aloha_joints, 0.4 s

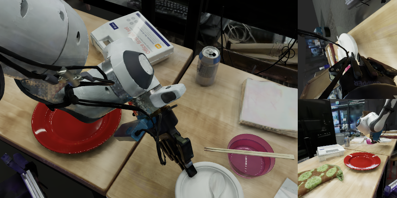R joints 16 -3 -1 -146 -57 111 54, 403 -81 73, -1 -80 -60, 3 60 -80, 16. Camera 142 -252 719, 39 48 -78, 78 -63 0
[0.277, -0.047, -0.025, -2.556, -0.989, 1.939, 0.940, 0.18]

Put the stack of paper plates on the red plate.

[0.282, -0.048, -0.021, -2.547, -0.989, 1.896, 0.927, 0.00]
